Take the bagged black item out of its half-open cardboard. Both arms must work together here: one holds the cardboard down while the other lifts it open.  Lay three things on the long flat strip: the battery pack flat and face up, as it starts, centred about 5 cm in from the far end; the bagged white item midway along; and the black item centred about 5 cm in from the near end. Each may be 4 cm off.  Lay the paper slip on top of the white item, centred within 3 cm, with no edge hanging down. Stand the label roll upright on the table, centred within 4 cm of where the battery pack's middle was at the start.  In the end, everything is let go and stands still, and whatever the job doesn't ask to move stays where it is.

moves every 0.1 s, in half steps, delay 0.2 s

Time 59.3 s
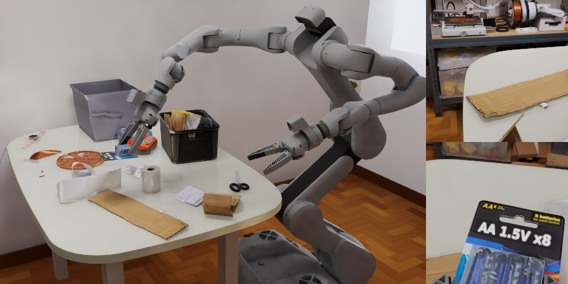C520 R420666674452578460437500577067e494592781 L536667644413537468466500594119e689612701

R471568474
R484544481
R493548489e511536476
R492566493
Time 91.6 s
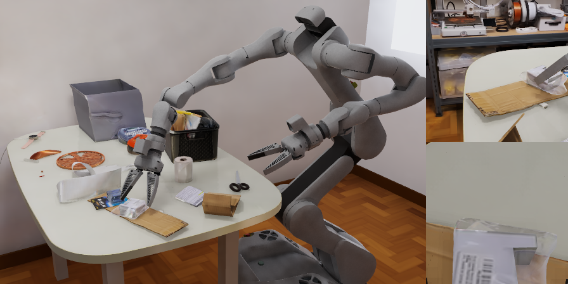C520 R433702644473577442410501543102e511616751 L536667644413537468466500594119e689612701

R527418536504506501494
R541446543504506500481
R549472546505506498484
R556490551508506497494
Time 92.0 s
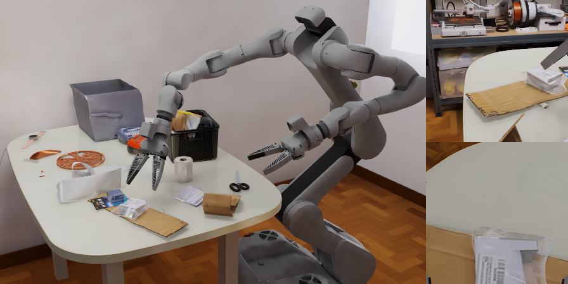C520 R438687648472578444411500545092e504615764 L536667644413537468466500594119e689612701

R540494536505504498500e504524523
R540496534505502498488e509526522
R555498542506504496488
R561494547506506496494
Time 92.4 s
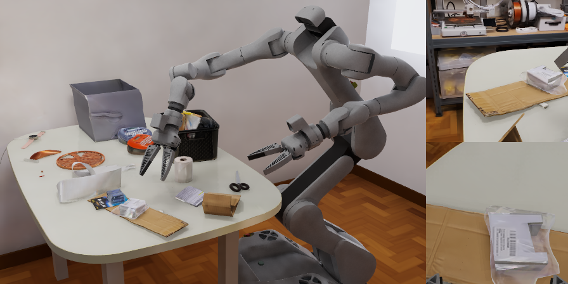C520 R447683656471580448413500549077e503618772 L536667644413537468466500594119e689612701

R540500534505504498500
R541506533505504498492
R551504541505506498492e499506542
R560506546505506498500e495502552
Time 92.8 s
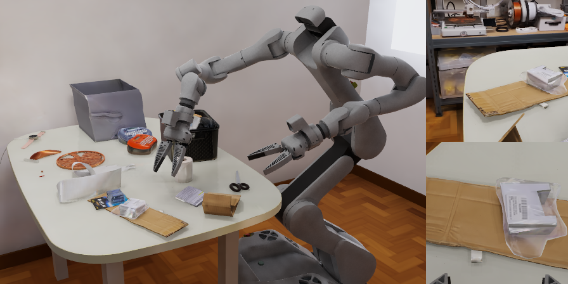C520 R457682663471582452415500552066e505623777 L536667644413537468466500594119e689612701

R528496534
R529502530503504499495
R551514541505506498495
R558518543505506498500e480460559
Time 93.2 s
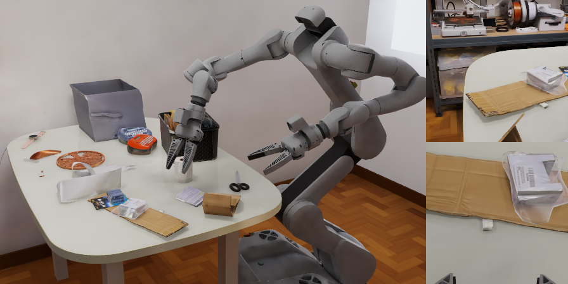C520 R467683671470584455416500555060e504624784 L536667644413537468466500594119e689612701

R529502530
R514486526499506502500
R542506537503506499500
R541506539504508500500e474422535
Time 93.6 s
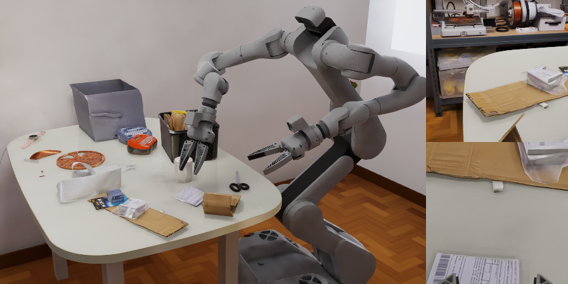C520 R478688678471586458418500557056e502619793 L536667644413537468466500594119e689612701

R519490524502506501500e478434519
R510484512499504502500
R521500519
R524506522502504501500e490462509
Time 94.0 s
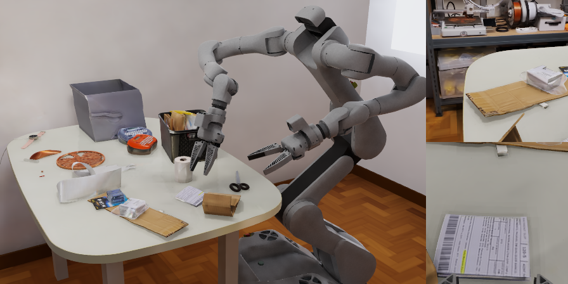C520 R487691685471588462420500561056e499609798 L536667644413537468466500594119e689612701

R515502516e489458502
R507488503499502502500
R511496504
R512502509
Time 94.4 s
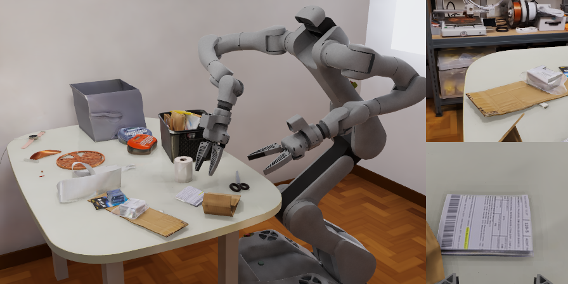C520 R491693689470588464422499562056e498603800 L536667644413537468466500594119e689612701

R507502509503502499500e491464496
R503500508e489456494
R499488497
R506494502
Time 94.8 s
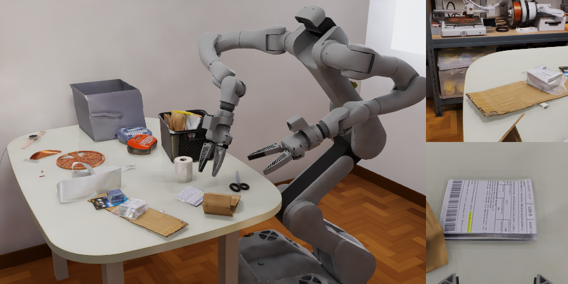C520 R494695691471589465422500563056e497600800 L536667644413537468466500594119e689612701

R509500505e493468495
R502500505e494468493
R495486492
R499494497
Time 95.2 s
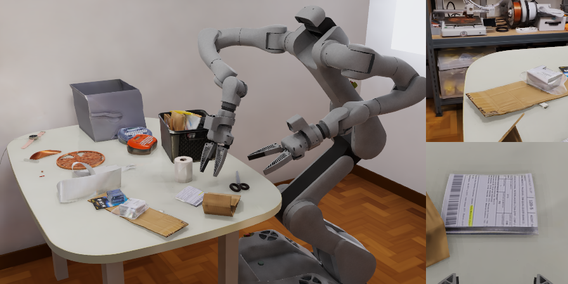C520 R495695692471589465423499563056e496596800 L536667644413537468466500594119e689612701

hold
hold
hold
hold
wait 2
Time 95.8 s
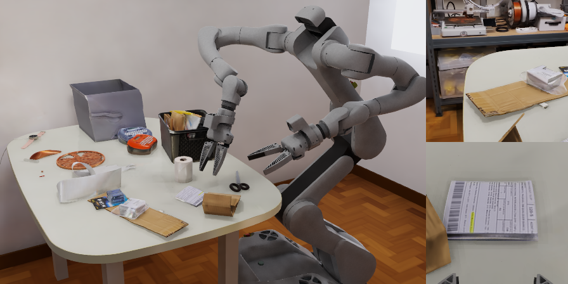C520 R495694691471589465422499563056e496595799 L536667644413537468466500594119e689612701

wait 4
R490526488
R479552475
R487540482501502498500
R492542482e495496468
R484556475e496500460
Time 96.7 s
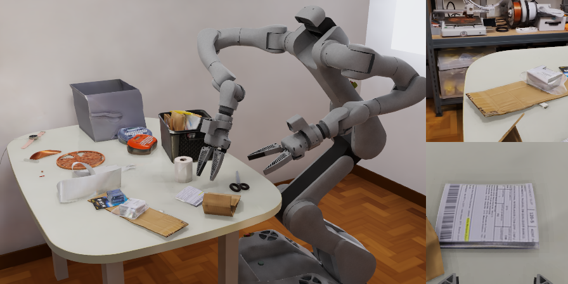C520 R492699689471589465423499563056e496596796 L536667644413537468466500594119e689612701

R481528476
R486516482
R487522482
R481516478e498490471
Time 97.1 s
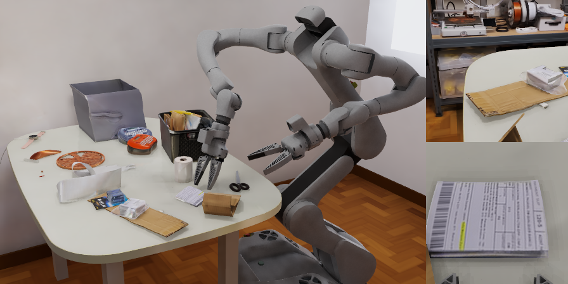C520 R489707685471589465423500564056e495597791 L536667644413537468466500594119e689612701

R475508476500496500500e496482471
R457494467499494502500
R452498469499492502500
R450498468499490502500
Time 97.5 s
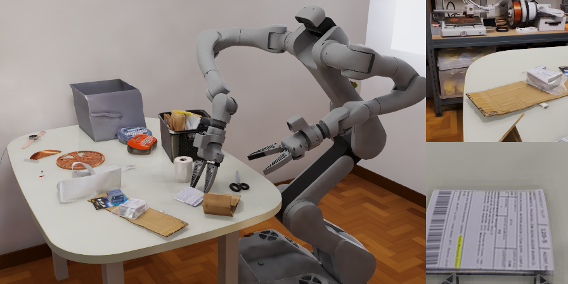C520 R485709681472589465422500563056e495596786 L536667644413537468466500594119e689612701

R449496466499490502500
R451494466499492502500
R454494468499492502500
R481468493501494503519
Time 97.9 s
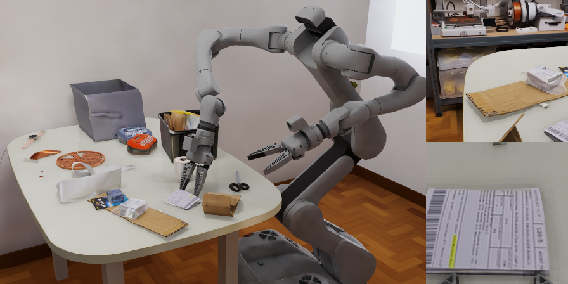C520 R476710675474589463419501558056e495594782 L536667644413537468466500594119e689612701

R509440516502498501519
R521412525505500498540e494462532
R522398527508500497540e496456526
R510440519505500498532
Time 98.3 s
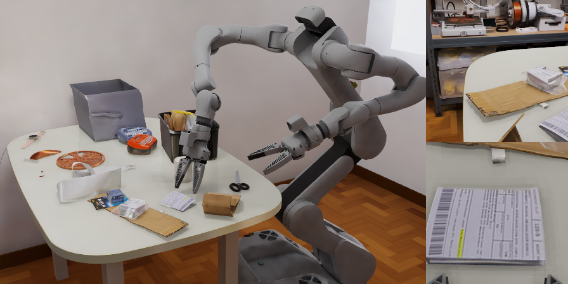C520 R475702675476590464417500555079e494590782 L536667644413537468466500594119e689612701

R496478505502500501516
R496494500500500500506
R494496498
R495496496
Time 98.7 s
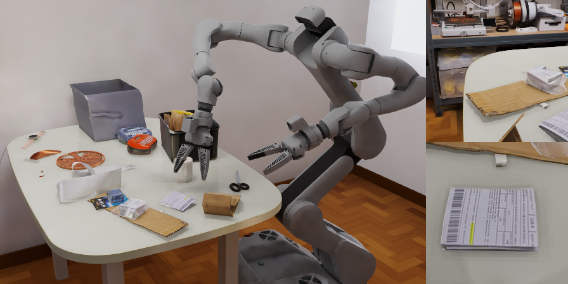C520 R478693679478592467417500555117e494585784 L536667644413537468466500594119e689612701

R497496497
R499496497
hold
hold
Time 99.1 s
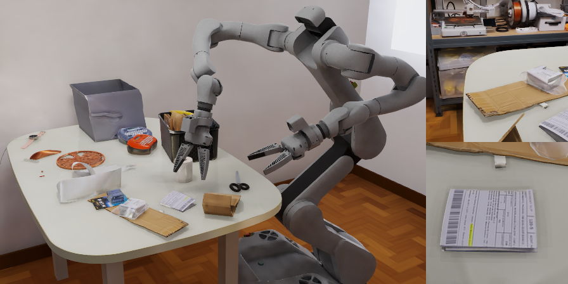C520 R477692678478592466417500555117e494585784 L536667644413537468466500594119e689612701

hold
R492512476499502502500
R485522449499504502500
R489546451
R494564464
R498562478
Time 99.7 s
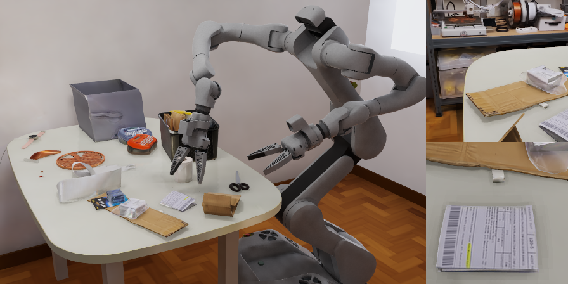C520 R474695672476591466418499557117e494588779 L536667644413537468466500594119e689612701

R499558485e512548475
R495558485e513550477
R504546491
R508526495
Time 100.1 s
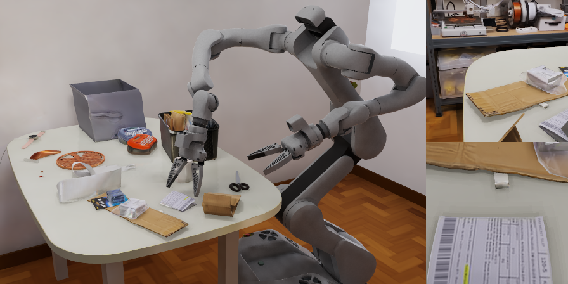C520 R471705667475591466418499557117e496595773 L536667644413537468466500594119e689612701

R507512498501502498495
R506508500501502498495
R504506500501500498492
R504504500501500498492
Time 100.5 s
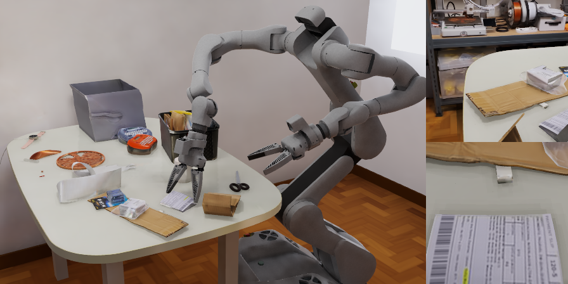C520 R471709666476591467418499557115e497599771 L536667644413537468466500594119e689612701

R506504500501500498492
R506504500501500498492
R504504500500500500492
R504502501500500500492
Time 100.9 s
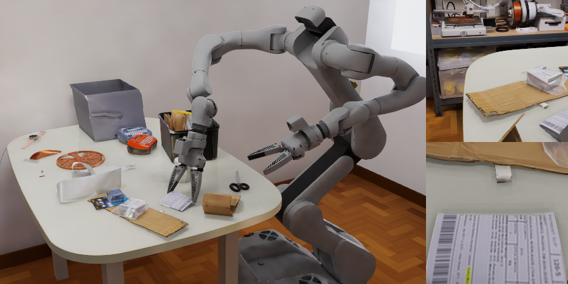C520 R471709666476591467418499557103e497599771 L536667644413537468466500594119e689612701

R502502501500500500492
R497502501500500500495
R497502501500500500495
R500480500500500500506
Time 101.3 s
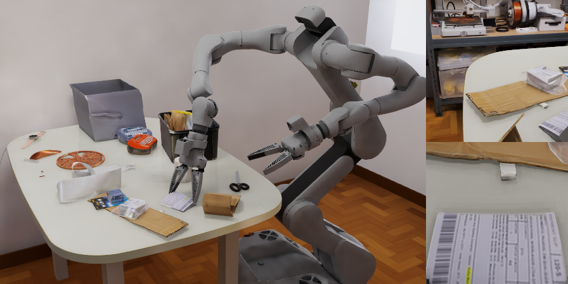C520 R472710666477591467418500557099e497599770 L536667644413537468466500594119e689612701

R500462500
R496446499
R494442500
R494462500
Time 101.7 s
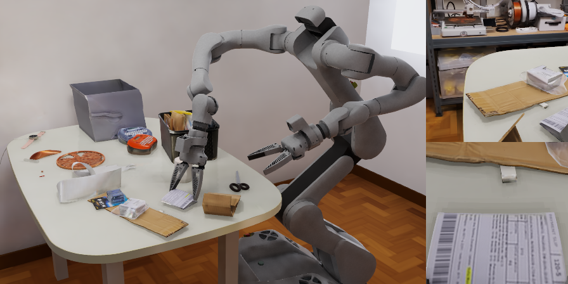C520 R472706666477592467418500557099e496597771 L536667644413537468466500594119e689612701

R494484498
R496494499
R496494499
R498494499
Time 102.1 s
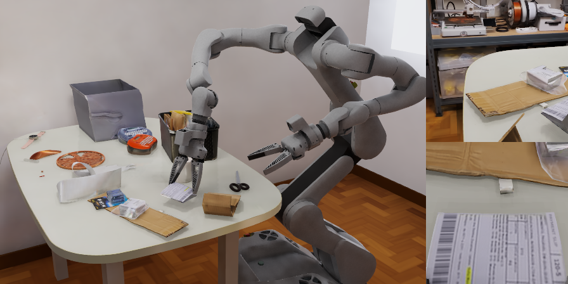C520 R472700666477591467418500557099e496594772 L536667644413537468466500594119e689612701

R499494497
R499496497
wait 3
R483476494497502501500 L501516503501508498485
R467450485494504504500 L500532504501516496485
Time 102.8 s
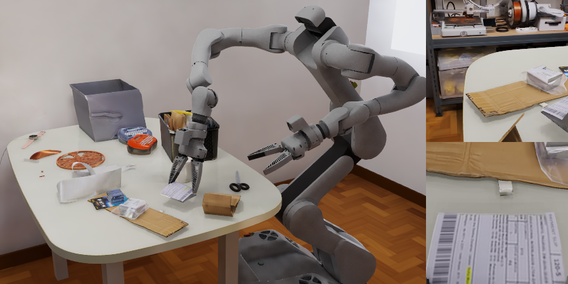C520 R472700666477591467418500557099e496593772 L536667644413537468466500594119e689613700

R451446477493506506500 L500536506502518494475
R445454477493506506500 L499536508502518494481
R451462477494504504500 L497534507501518496493
R448474474494504504500e504510484 L498536506501518496480
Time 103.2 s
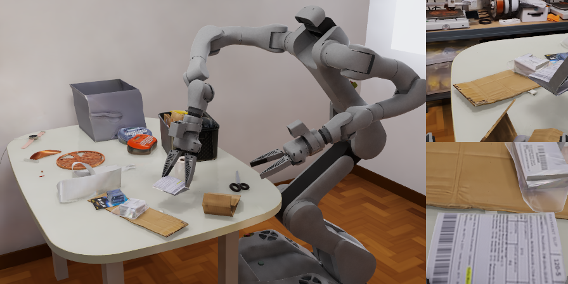C520 R464691663473589464420500560099e495591771 L536672645411539477475500597087e689614696

R439484469493504506500e507520477 L500536506501518496480
R447500476495504502500 L500534506501518496492
R448506474495502502500 L498532506500518496480
R443512470494502504500 L496532505500520496480
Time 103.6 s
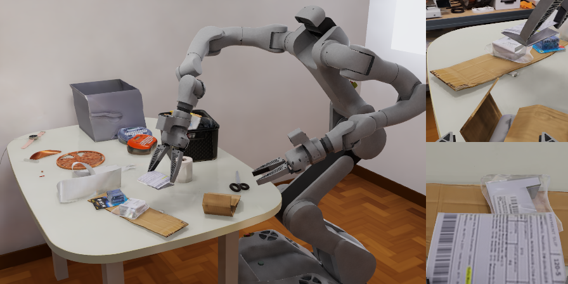C520 R452685657468587461422500563099e496591768 L536680646410543489488500599062e688617689

R449518472496504505500 L498530506501518496493
R462536481 L499530504501516496481
R475546486499500502500 L499528504499516497480
R486546492499500502500e516542480 L497522503499514497492
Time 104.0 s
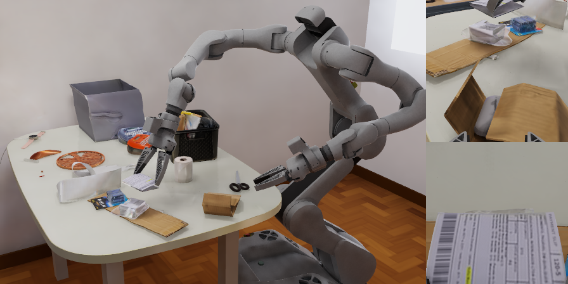C520 R440686651464584459424500565099e499595761 L537687648411546501501500600035e687619680

R488538493e514538486 L497518501499512497500
R499532497 L497510501500508500500
R503524499 L497512501500508500479
R504524501 L497512501501508498479
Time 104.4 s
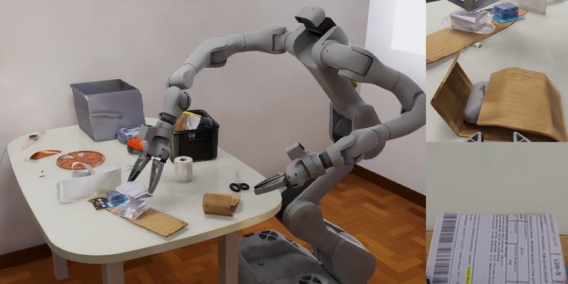C520 R436692649463583458424499565099e502601756 L537692648413548509510500600020e686621674

R503524503500500500500 L498512499499508497500
R501520503 L499512502498508499500
R500518504 L500510500500506500500
R500518504 L498508499500506500500
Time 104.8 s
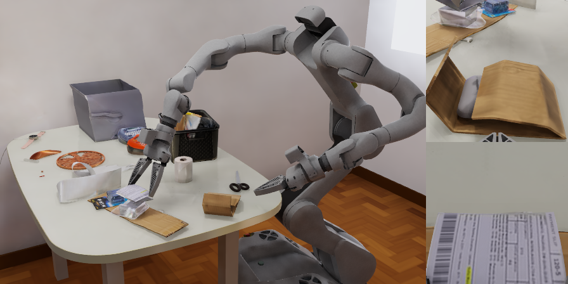C520 R436695649463583458424500565099e503602755 L537695649414549513515500599000e684622670

R499518502 L498508499498506499500
R501516503 L498508499498506499500
R501514503 L500504500
R501512503500500500521
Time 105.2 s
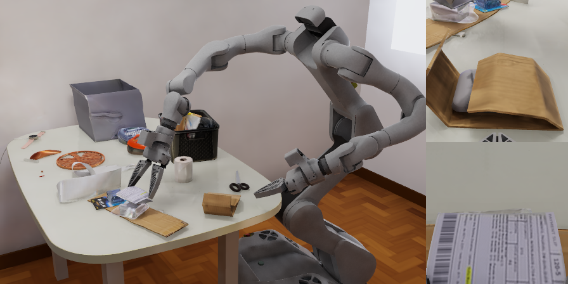C520 R436697649463583458425500566099e503603755 L537697649415550517519500598000e683623668

R501510503500500500521
R501508503500498500513
R501508503
R501508503
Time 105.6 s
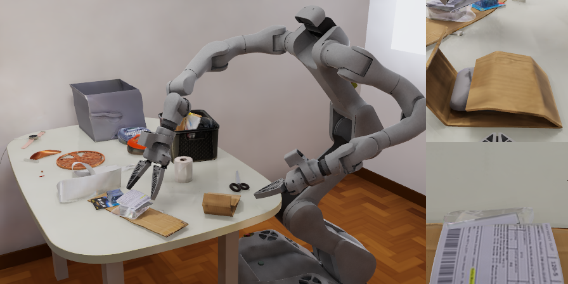C520 R436697649463583457425500566117e504604755 L537697649415550517520500598000e683623667

R501506503
hold
hold
hold
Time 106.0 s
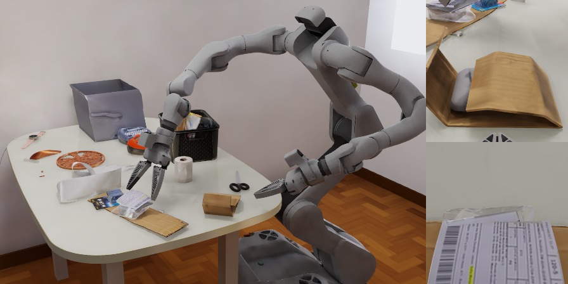C520 R436698649463583457424500565118e503604756 L537697649415550517520500598000e683623667

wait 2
R505472504
R509442510
R518420509499496502493
R529418509499490502493
R548448508497482501473
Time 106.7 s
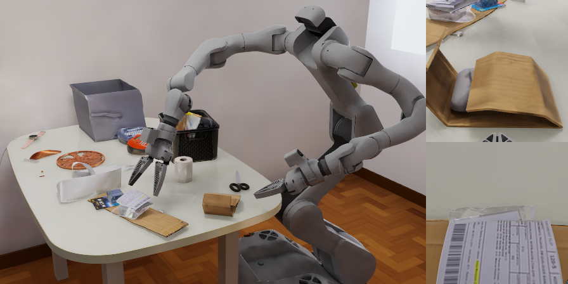C520 R439693651464583457423500564117e501601760 L537697649415550517520500598000e683623667

R559476509497478501478e483496556
R562490511497478501492e488506553
R571504516498478499479
R572502514497476501479
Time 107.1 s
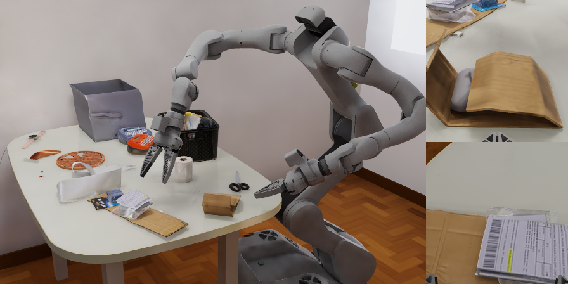C520 R449684652469582452415500553088e496595770 L537697649415550517520500598000e683623667

R568498513497476501491
R566496512497476501479
R565494509497476501479
R565494509497478501491e501512532
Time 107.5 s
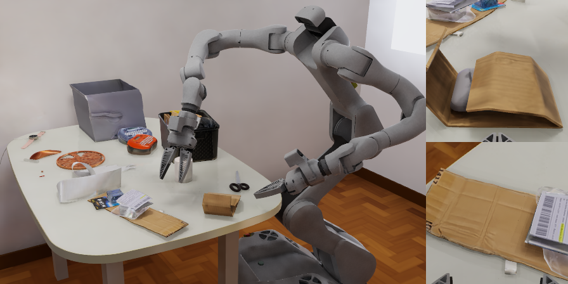C520 R465685655478581446407500538059e495596779 L537697649415550517520500598000e683623667

R565494509497478501479e501516530
R573504515498476499479
R566502512498478499491
R540500509500486500500
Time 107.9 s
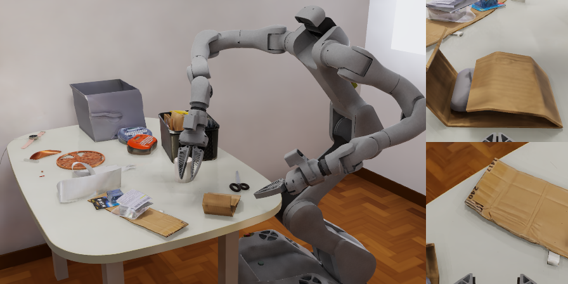C520 R479685656487580441402500521026e495597785 L537697649415550517520500598000e683623667

R530498505500490500478
R532496506499488502478
R529498507497488501495
R522496504497492501500e502508511
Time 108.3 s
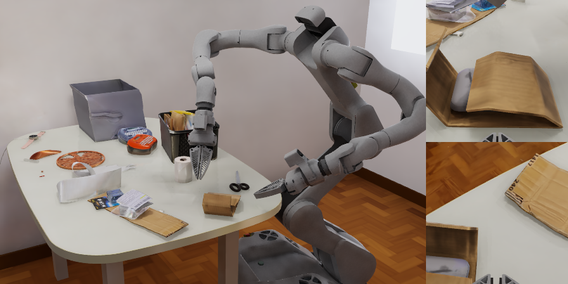C520 R489685658494580440401500510002e495597789 L537697649415550517520500598000e683623667

R516496502500494500500
R516498502
R513498500500496500500
R511496500499496502500
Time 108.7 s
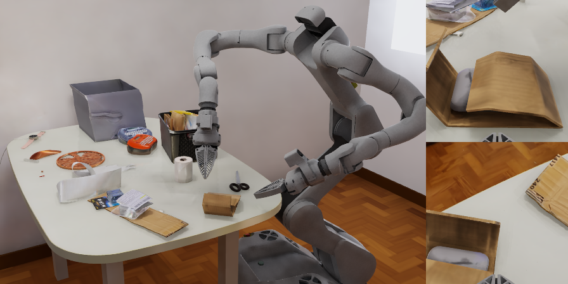C520 R493686659497579439400500504000e495598790 L537697649415550517520500598000e683623667

R508496501499496502500
R508498501498496499500
R508498501
R506500502500498500500
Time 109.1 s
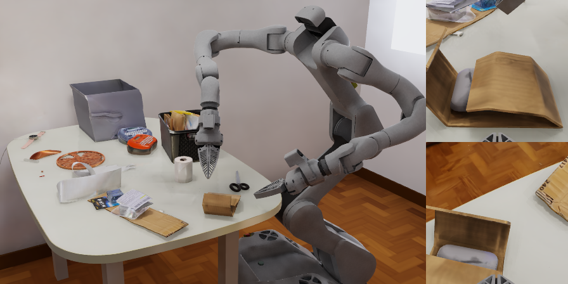C520 R496685659499579439400500501000e495598791 L537697649415550517520500598000e683623667

hold
hold
hold
hold
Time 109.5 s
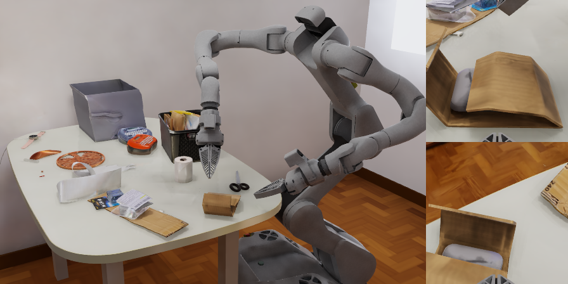C520 R497685659500579438400500500000e495598791 L537697649415550517520500598000e683623667

R500518477
R500538455
R507536460
R509538459
R505544448
R508548445
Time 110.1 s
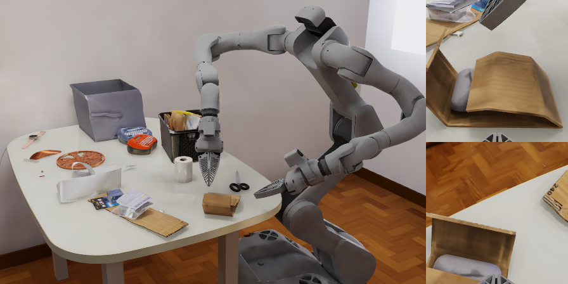C520 R496691653499579439400499500000e496601784 L537697649415550517520500598000e683623667

R509542448
R508538450503500499500e521536444
R504532461507500498500e523526440
R507530471511500498500
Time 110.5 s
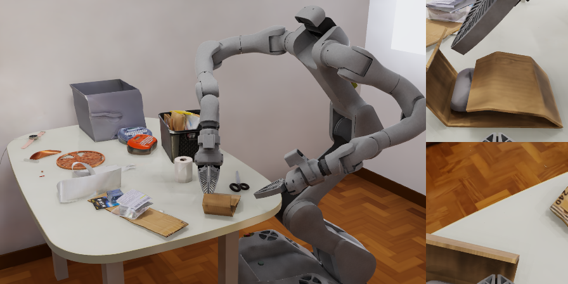C520 R496699642499579439400499500000e498607773 L537697649415550517520500598000e683623667

R504524474515498501500
R504518474517498500500
R501514470520500499500 L484514503
R499512470517500500500 L473526505
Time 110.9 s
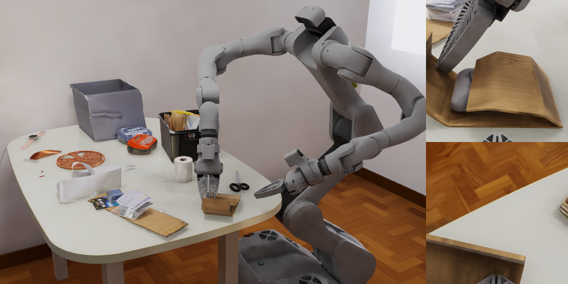C520 R496706637500584446400500500000e503609760 L537697649415550517520500598000e683623667

R503504475511500500500 L478520502
R501504485 L483516500
R498506493 L482520502
R499508497502500501500 L484520503
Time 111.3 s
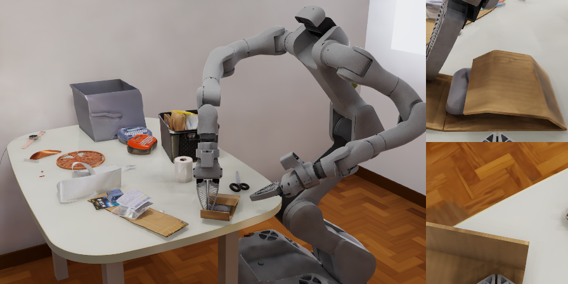C520 R496708633500589455400500500000e510608746 L533700650415549518521501598000e680627665

R501508496 L487516501
R503506497 L491514501
R503506499 L492512499
R503506499502500501500 L493512502
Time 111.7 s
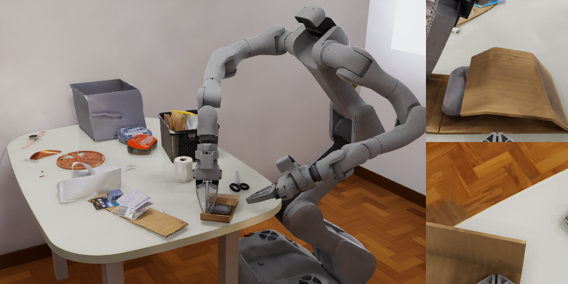C520 R495709632500590456400500500000e512608744 L530703650415549518521501598000e678629664

R501506498e512510490 L493512502
R503506499 L493512502
R506506500 L496510500
R506504500 L498508499
